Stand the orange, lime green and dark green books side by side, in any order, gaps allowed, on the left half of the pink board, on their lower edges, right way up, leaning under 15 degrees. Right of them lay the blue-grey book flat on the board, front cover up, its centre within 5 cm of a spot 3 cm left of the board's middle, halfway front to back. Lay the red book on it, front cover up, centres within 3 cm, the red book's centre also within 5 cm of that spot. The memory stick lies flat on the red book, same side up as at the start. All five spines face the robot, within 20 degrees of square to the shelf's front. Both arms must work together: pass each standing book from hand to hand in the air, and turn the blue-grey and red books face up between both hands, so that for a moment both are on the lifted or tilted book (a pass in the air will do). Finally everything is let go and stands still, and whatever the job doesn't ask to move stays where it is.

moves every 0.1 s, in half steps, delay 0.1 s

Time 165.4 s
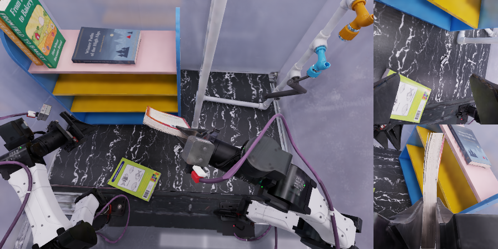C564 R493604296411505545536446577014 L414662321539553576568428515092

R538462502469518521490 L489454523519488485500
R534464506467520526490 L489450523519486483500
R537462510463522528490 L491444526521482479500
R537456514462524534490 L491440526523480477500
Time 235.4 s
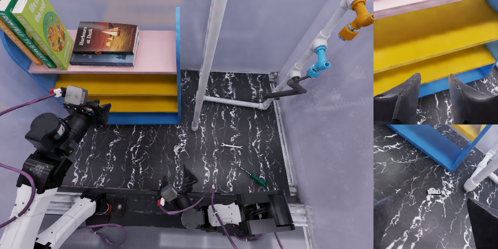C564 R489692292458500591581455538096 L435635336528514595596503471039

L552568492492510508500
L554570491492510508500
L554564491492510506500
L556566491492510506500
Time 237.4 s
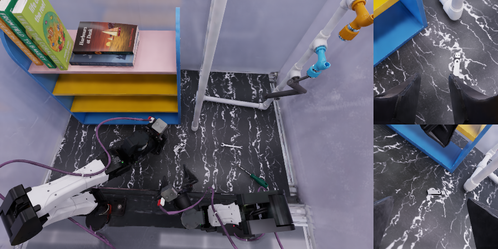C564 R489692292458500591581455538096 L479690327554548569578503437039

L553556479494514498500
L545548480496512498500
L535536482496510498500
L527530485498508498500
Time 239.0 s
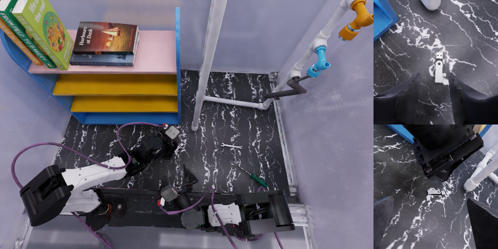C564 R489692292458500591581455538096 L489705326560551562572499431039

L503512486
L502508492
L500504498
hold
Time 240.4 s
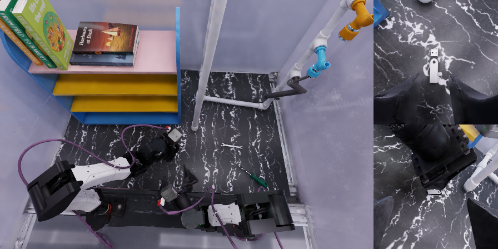C564 R489692292458500591581455538096 L491711325560553560571499429039

L506512510
L507510512
L507510512
L507512512
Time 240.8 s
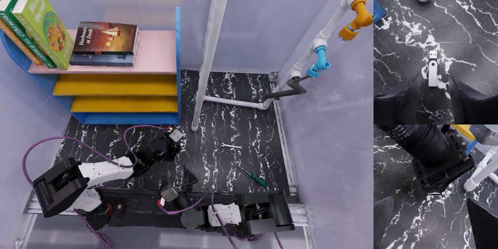C564 R489692292458500591581455538096 L492713325560553560571499429039

L506508510
L504508510
L504508510
L505510512
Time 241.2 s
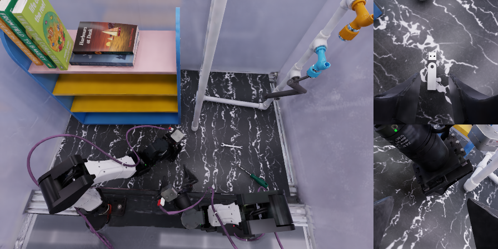C564 R489692292458500591581455538096 L493716326561553560571499429039

L505514512
L505514512
L505512512
L505510514
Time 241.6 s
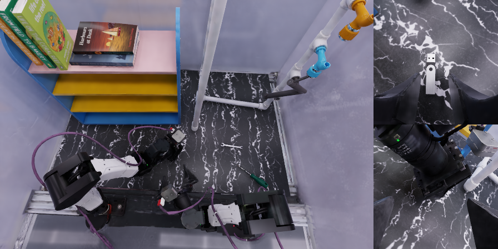C564 R489692292458500591581455538096 L494719327561553559571498429039

L503506512
L503506514
L503506514
L505510516
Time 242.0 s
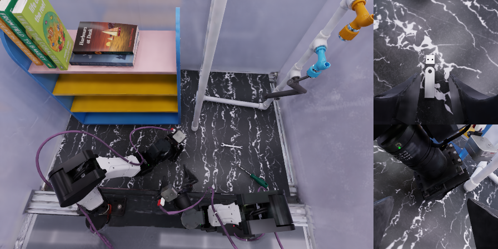C564 R489692292458500591581455538096 L495721327561553559570498429039

L503506514
L501502514
L503496516
L501500512
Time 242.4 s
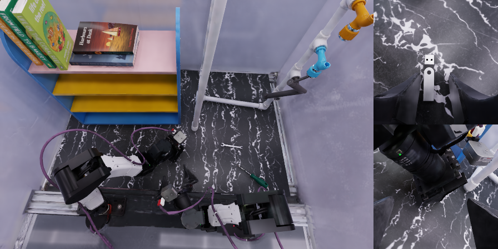C564 R489692292458500591581455538096 L496723327561553559570498429039

L496506510
L492510506
L488514503
L486518501
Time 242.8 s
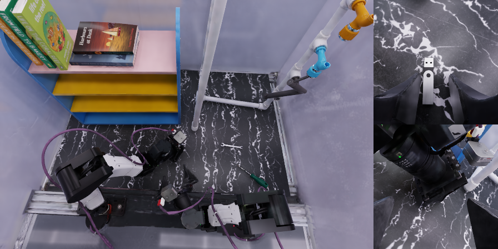C564 R489692292458500591581455538096 L496723328562551560570498429039

L484524499
L484524499498498506500
L484524499498498508500
L500500500500500500500
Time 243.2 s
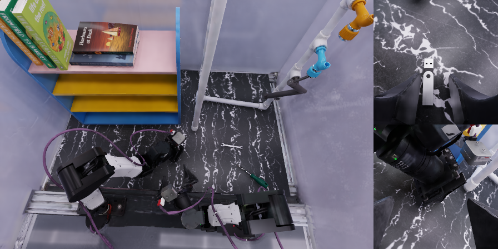C564 R489692292458500591581455538096 L496723328563548561570497429039

hold
hold
L496500502
L496500502500498500461
L496500502500498500461
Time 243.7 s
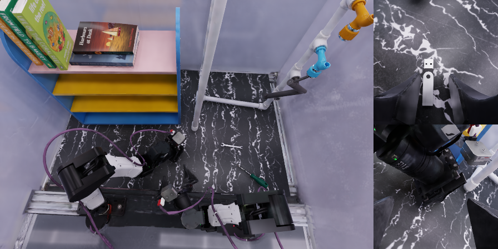C564 R489692292458500591581455538096 L497723328563548561570497429032

L494488498498498506474
L490472494499496512489
L483440487499498512489
L477406481498498510489
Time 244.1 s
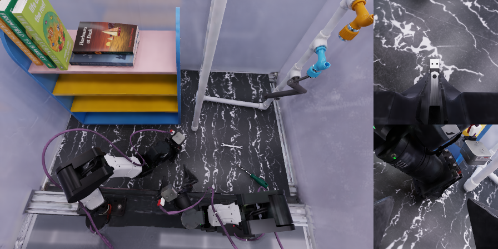C564 R489692292458500591581455538096 L495723327562550560570498429012

L477372481
L477356481
L481400485
L484452491498496506490
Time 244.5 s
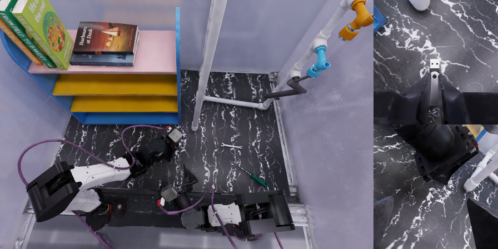C564 R489692292458500591581455538096 L493705324563549560570498429012

L488494495496496510490
L490506498496496510490
L496496502500496504490
L502490506
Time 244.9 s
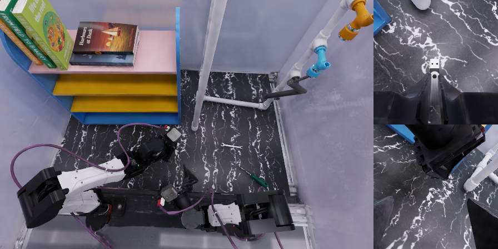C564 R489692292458500591581455538096 L491703322561552559570499429012

L504486506
L506484508
L506486506
L504492504
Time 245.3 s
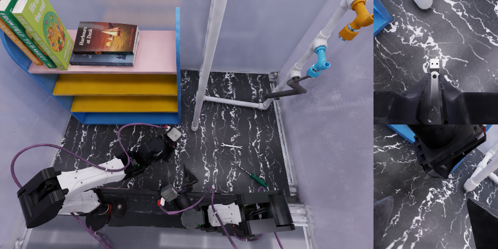C564 R489692292458500591581455538096 L491702323560552561571500430012

hold
hold
hold
L492476506500498500490
L485452513502494502490
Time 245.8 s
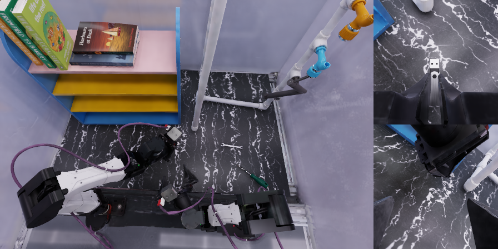C564 R489692292458500591581455538096 L491702323560552561571500430012

L467412520502488502490
L451380522504484502490
L429364523504480502490
L415370524504476504490
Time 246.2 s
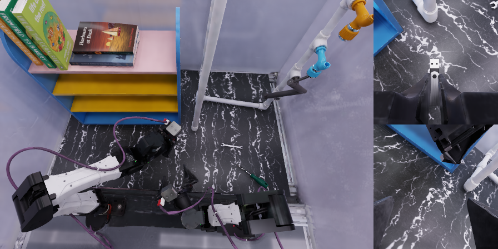C564 R489692292458500591581455538096 L490689325559550564573500432012

L407390516498476508490
L402404513497476512490
L402408511495474512490
L402404511496474510490
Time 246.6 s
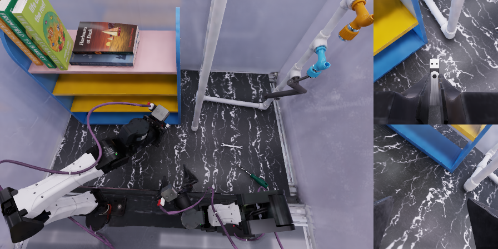C564 R489692292458500591581455538096 L480666329552546572580501441012

L404400512496472506490
L405400516498472506490
L407400520498470504490
L413406526498470504490
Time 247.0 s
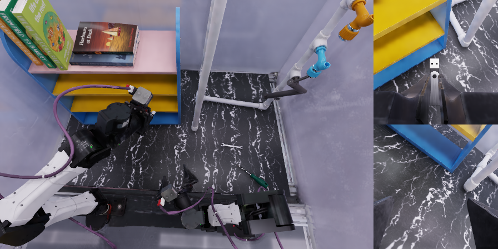C564 R489692292458500591581455538096 L469646333543543579587502451012

L419414534498472504490
L422418538498472506490
L422418540502474504490
L422412540506476504490
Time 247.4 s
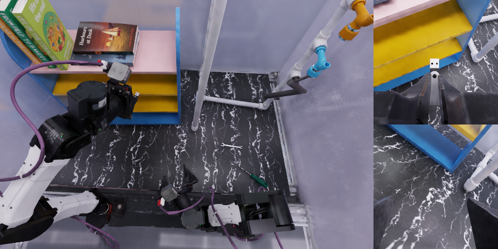C564 R489692292458500591581455538096 L459627339533539586593501464012

L418412542512478501490
L420412544514480501490
L422416552518484499490
L429416557520488499490
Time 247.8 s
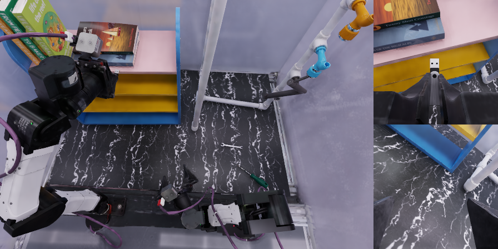C564 R489692292458500591581455538096 L447609346521529593598499478012

L443440569518492499490
L458458576514496501490
L473478571510502504490
L488490581508504504490
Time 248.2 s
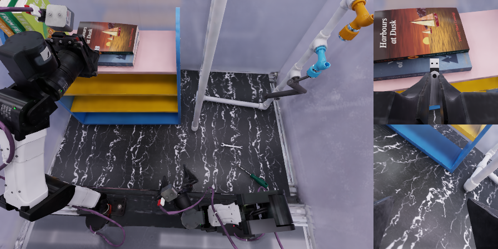C564 R489692292458500591581455538096 L436599356513520597599498487012

L494500586506506504490
L500500580508506502490
L498504584508506502490
L498506580506506502490
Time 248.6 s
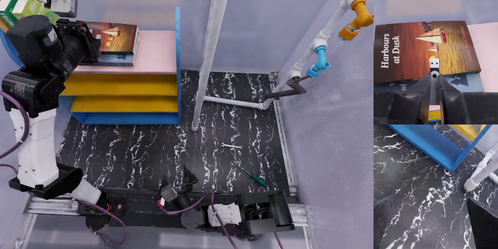C564 R489692292458500591581455538096 L435601368513520597599498487012

L495498572508506502490
L495498564508506504490
L496508550506506504490
L496506540506506504490
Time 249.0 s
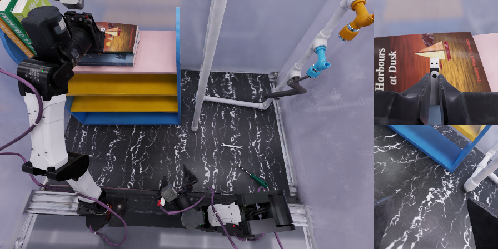C564 R489692292458500591581455538096 L435603379514520597599498487012

L494500534508504504490
L494502532506504504490
L494510534504504504490
L494518536
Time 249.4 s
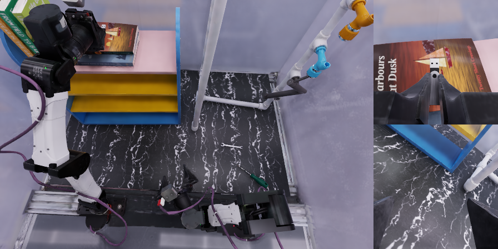C564 R489692292458500591581455538096 L435602381514517598599498486012

L494518534
L494516534
L496516532
L495516528
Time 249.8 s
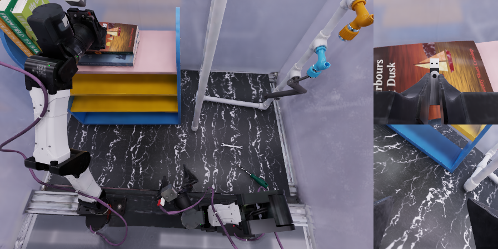C564 R489692292458500591581455538096 L435604384514517598599498486012

L495514522
L493508516
L493508516
L493508514
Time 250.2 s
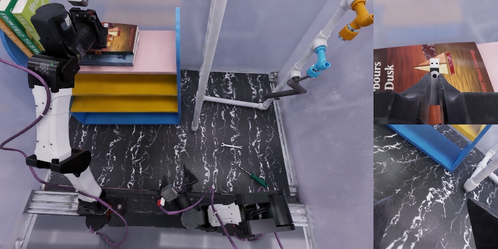C564 R489692292458500591581455538096 L435605386515517597599498485012

L493508512
L496506508
hold
L502496500
